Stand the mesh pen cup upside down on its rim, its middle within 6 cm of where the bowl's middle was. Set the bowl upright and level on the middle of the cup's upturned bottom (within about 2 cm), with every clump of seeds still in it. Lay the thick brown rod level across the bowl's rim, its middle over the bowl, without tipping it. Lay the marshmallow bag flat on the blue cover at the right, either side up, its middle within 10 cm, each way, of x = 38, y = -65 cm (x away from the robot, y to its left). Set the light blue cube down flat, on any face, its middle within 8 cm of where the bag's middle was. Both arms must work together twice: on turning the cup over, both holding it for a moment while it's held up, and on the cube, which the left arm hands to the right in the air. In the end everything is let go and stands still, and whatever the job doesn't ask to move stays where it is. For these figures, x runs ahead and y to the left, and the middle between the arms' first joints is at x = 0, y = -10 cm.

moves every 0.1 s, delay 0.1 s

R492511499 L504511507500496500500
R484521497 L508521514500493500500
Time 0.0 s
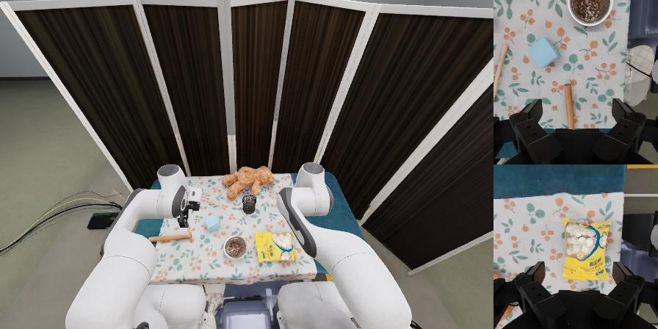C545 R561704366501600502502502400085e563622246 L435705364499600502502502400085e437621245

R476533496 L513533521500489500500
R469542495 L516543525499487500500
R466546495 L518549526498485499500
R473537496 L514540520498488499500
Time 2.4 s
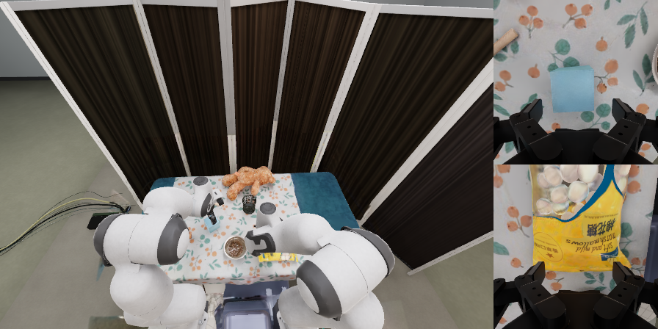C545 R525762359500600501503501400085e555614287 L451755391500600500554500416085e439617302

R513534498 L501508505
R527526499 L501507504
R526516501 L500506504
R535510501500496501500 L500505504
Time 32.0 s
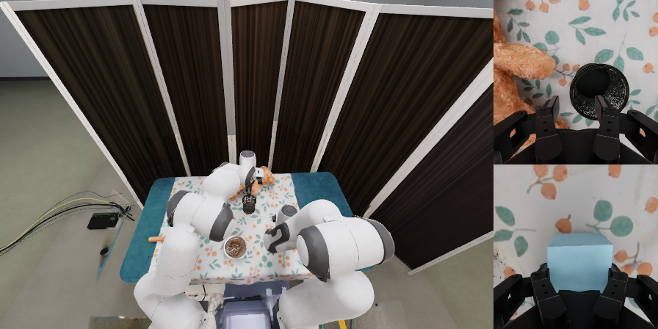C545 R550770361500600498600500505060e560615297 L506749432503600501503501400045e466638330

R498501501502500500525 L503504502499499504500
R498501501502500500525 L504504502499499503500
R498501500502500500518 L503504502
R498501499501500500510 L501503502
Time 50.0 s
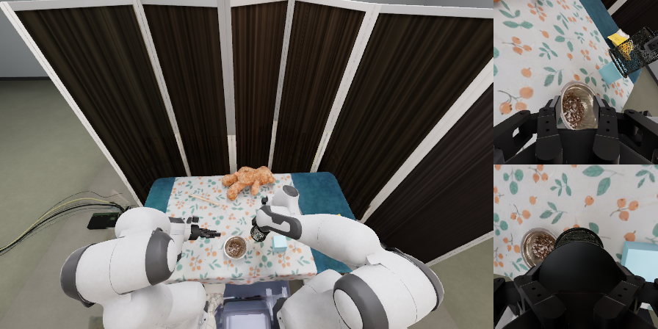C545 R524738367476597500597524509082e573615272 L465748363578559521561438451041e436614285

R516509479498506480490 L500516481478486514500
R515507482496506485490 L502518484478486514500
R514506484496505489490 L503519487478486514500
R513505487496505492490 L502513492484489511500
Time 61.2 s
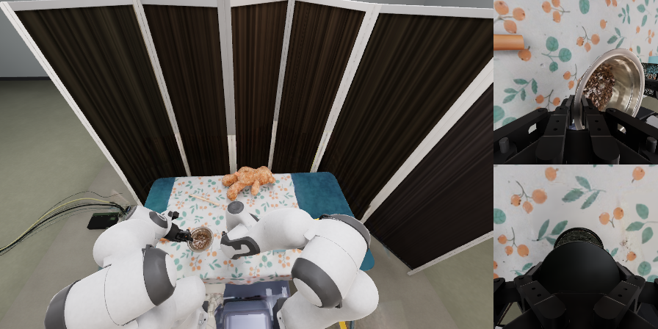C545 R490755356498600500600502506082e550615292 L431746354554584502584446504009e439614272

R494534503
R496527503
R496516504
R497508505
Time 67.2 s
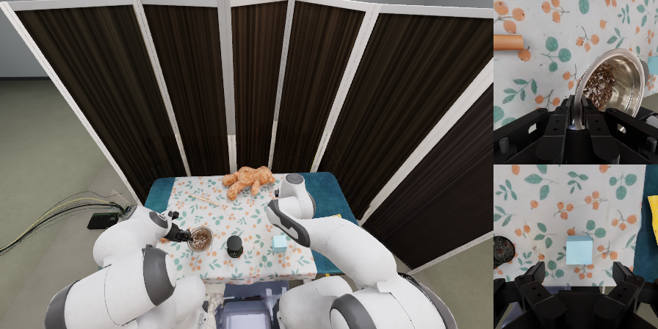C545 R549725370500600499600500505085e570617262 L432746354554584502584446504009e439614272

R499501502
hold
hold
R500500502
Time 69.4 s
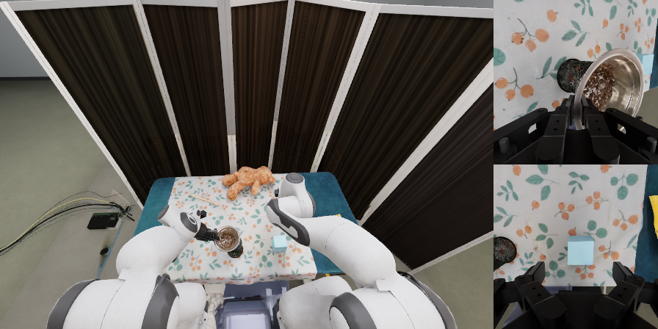C545 R548725370500600499600500504085e570616262 L469744354556583501583444501009e442615264

L522512503499497502492
L512518503499497502492
L504521503498497502492e504496528
L500521504498498502492
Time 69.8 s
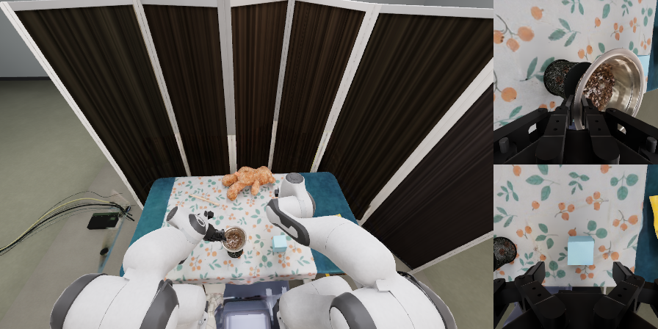C545 R548725370500600499600500504085e570616262 L475746354556583502583444503009e442615266

L499517504
L497512506
L497508507500500502530
L497506508500500501530
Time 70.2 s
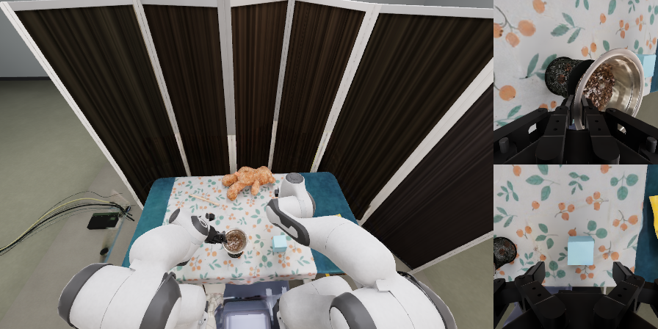C545 R548725370500600499600500504085e570616262 L475749353555583501583445504010e443615269

L497505508501500501529
L497505508501500501520
L498504507500500501511
L499504506
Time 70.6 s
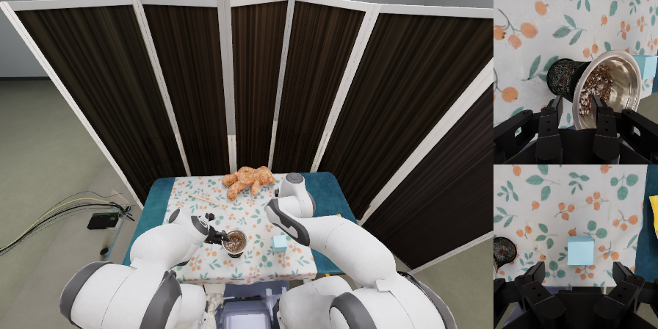C545 R548725370500600499600500504085e570616262 L474750354555584502584445503038e443614270

L500502504
L500501502
hold
hold
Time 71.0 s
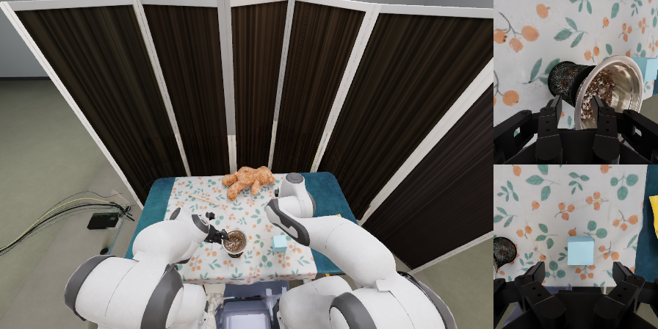C545 R548725370500600499600500504085e570616262 L475751356555584502584445504039e443614273

hold
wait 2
L493489499
L486479498
L477469499500500500513
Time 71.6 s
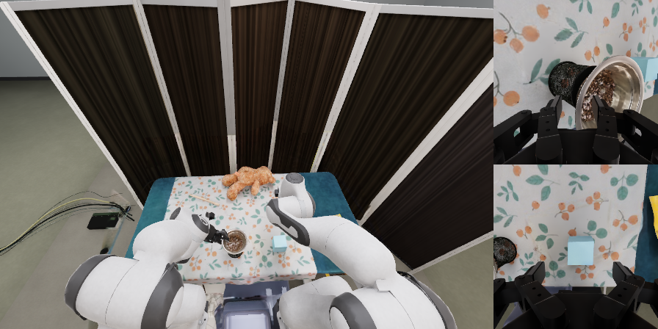C545 R548725370500600499600500504085e570616262 L474751356554584501584446503039e443614272

L471460499500499499513
L466465500501505501511
L463473501503512503500
L461484502504518505500
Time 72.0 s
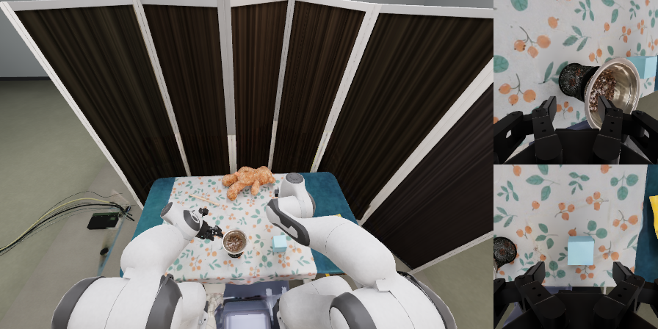C545 R548725370500600499600500504085e570616262 L464743357552586501586448498052e444615265

L459492505505522505500
L457497506505524505500
L455500508504525505500
L455502509504526505500
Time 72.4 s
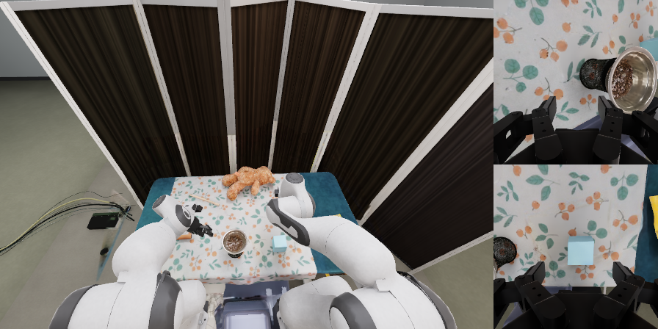C545 R548725370500600499600500504085e570616262 L451740359544590498587457476052e444615265

L455503510503526505500
L455503511503526505500
L454503511503526505500
L454504511504526505500
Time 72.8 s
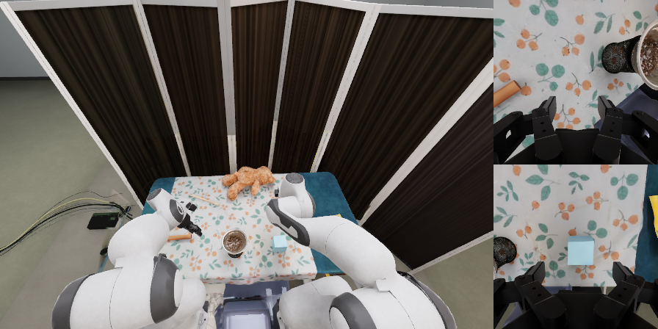C545 R548725370500600499600500504085e570616262 L437741362535594493581467452052e442614271

L454506510504525505500
L455510510504525506500
L455514511505525507500
L457519512506525507500
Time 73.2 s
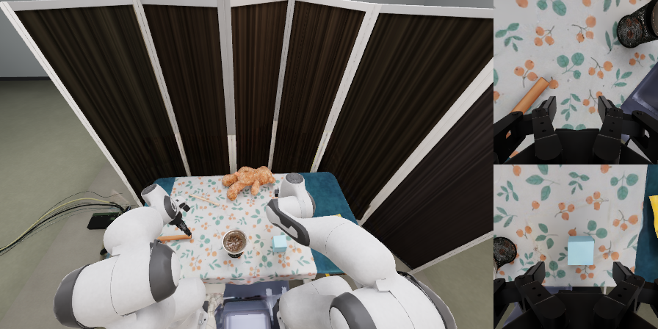C545 R548725370500600499600500504085e570616262 L423742365526596491568475431052e439614278

L458523511506525507500
L459528510506525507500
L460531509505526507500
L461534509505526507500
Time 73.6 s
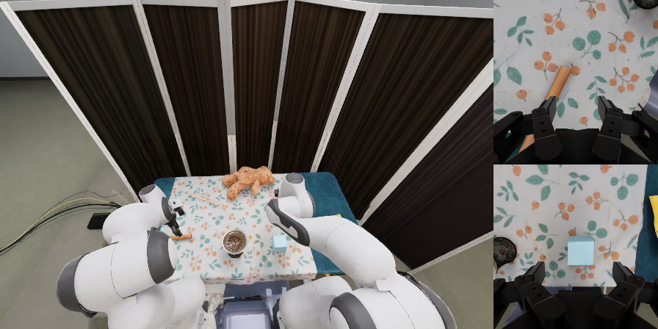C545 R548725370500600499600500504085e570616262 L411748367516598493549486414052e435614285

L464534509505524507500
L472527507504518505500
L476524506503515505500
L479520505503513504500
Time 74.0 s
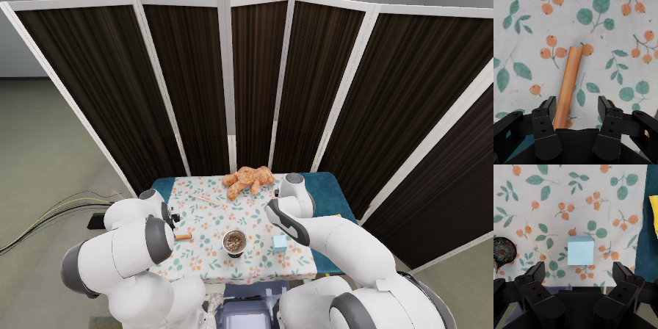C545 R548725370500600499600500504085e570616262 L401758370507600495528494404052e431615294

L480518505503512504500
L481516504503511504500
L486512502501507503500
L488510502501506502500
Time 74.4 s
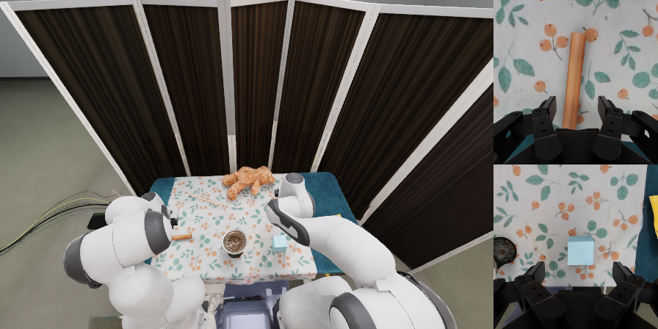C545 R548725370500600499600500504085e570616262 L397761371504600498518497402052e429616298

L489509502501505502500
L488508502501506502500
L487509502501506502500
L489507501501504502500
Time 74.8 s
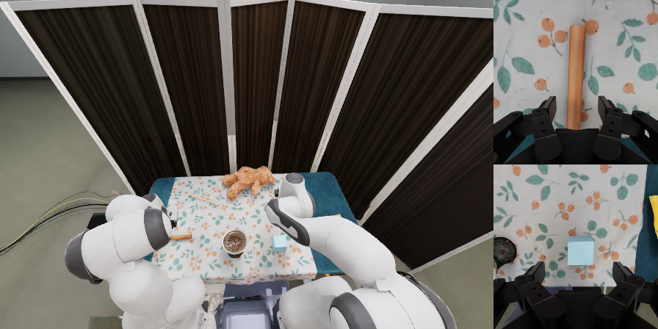C545 R548725370500600499600500504085e570616262 L395764371502600499513499401052e427617300

L490507501501504502500
L490507501501504502500
L492506501501503502500
L493505500
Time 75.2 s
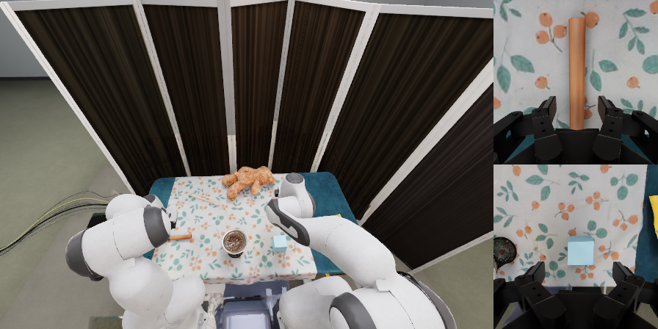C545 R548725370500600499600500504085e570616262 L394765372501600500508500400052e426617302

L494504499
L495502499
L495502499
L496501499
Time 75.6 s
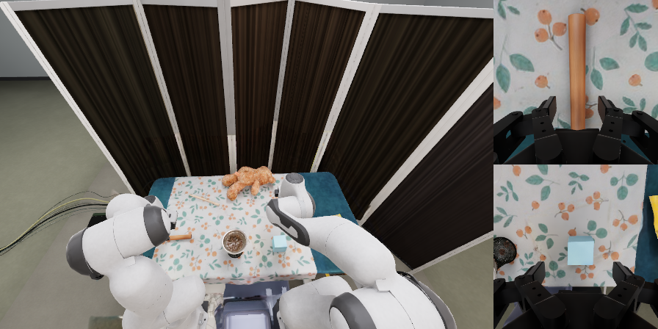C545 R548725370500600499600500504085e570616262 L393766372500600500507500400052e426618303

L498501500
hold
hold
hold
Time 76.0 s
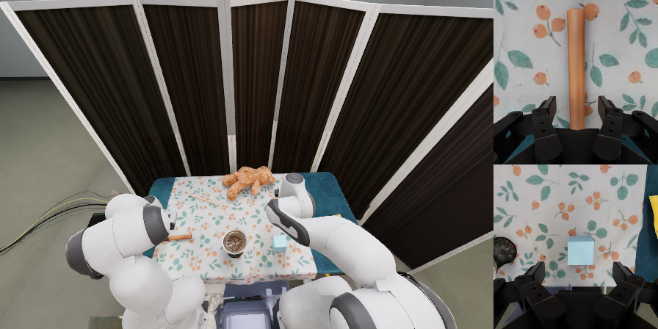C545 R548725370500600499600500504085e570616262 L392766371499600500507500400052e425618303

hold
L500512501
L500525500
L500535500
L500541499
L500535500
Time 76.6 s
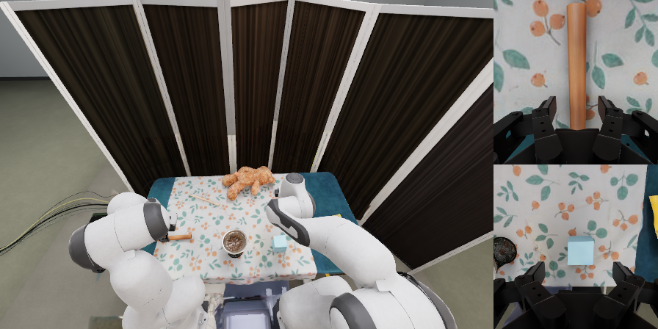C545 R548725370500600499600500504085e570616262 L392773371499600501507501400052e423620309

L500528501
L500516503
L500507503
L500502503500499499460
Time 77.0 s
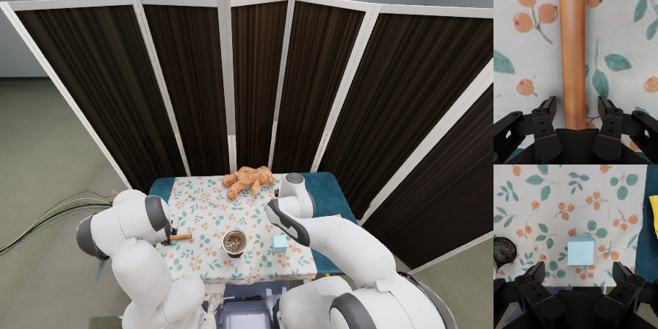C545 R548725370500600499600500504085e570616262 L392780371499600500507500400052e420624315

L500499503500499499460
L501499502500499499460
L502499500500499499461
L503500497499499499470
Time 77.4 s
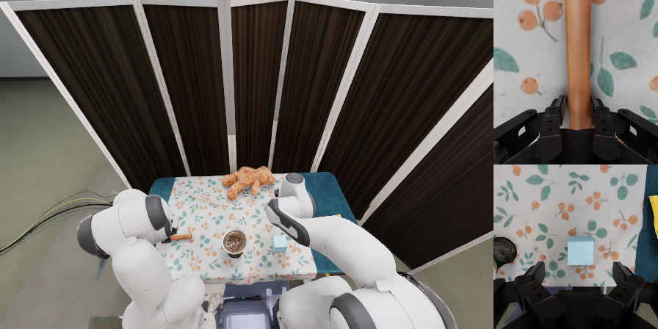C545 R548725370500600499600500504085e570616262 L391780372499600501507501400025e420624316

L503501497499499499475
L503501497499499499475
L503501497499499499475
L503501497
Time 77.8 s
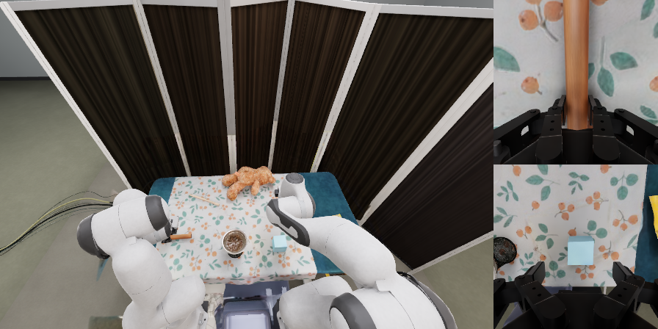C545 R548725370500600499600500504085e570616262 L391780372499600501508501400025e420624316

L503501497
L503501497
L503501497
L503489497
L502477497
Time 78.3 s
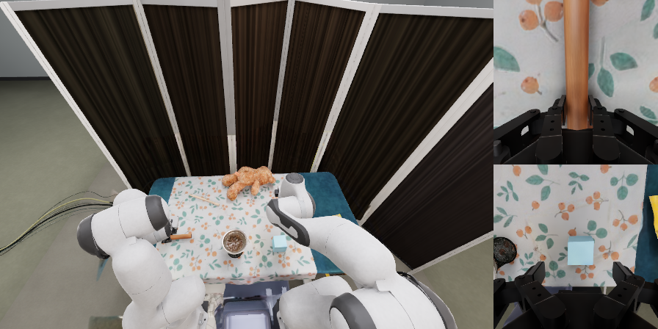C545 R548725370500600499600500504085e570616262 L391780372499600500508500400025e420623315

L505456497
L506435501
L518424501504500502490
L530420497504500503490
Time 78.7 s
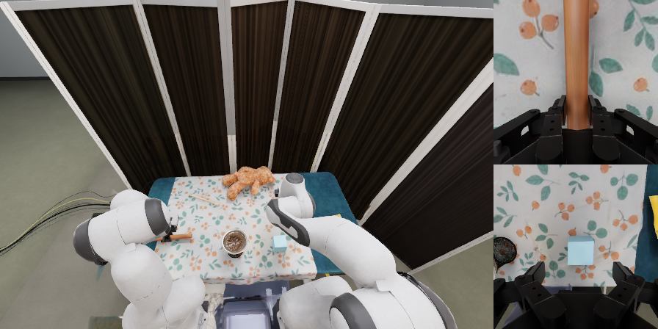C545 R548725370500600499600500504085e570616262 L393773371502600496507496400025e423620309

L545427491504499503490
L554435487504499503490
L557441485504498503490
L557445484504497503490
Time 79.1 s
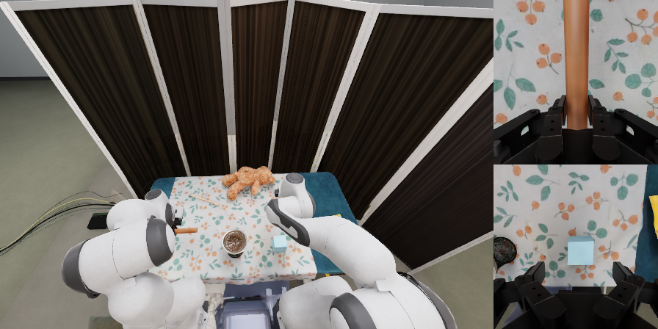C545 R548725370500600499600500504085e570616262 L407755370502600496505496400025e433615290

L554447485505497503490
L551449486505497503490
L540456488505497503490
L530463491505497503490
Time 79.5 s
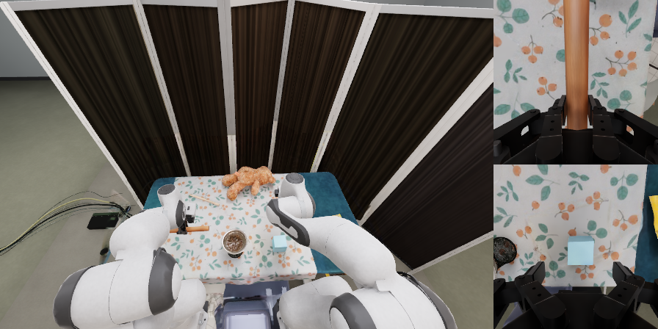C545 R548725370500600499600500504085e570616262 L425742367502600496505496400025e441614273

L518472494505496503490
L511479496505496502490
L504486499504496502490
L500490500504497502490
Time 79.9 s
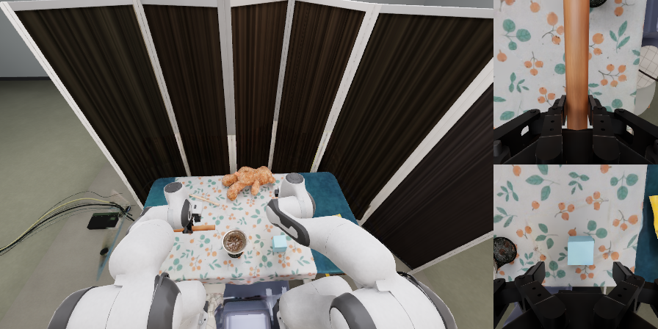C545 R548725370500600499600500504085e570616262 L432736364502600497505497400025e444616263

L497492501504497502490
L497492502504497502490
L497492502504497502490
L497491503504497502490
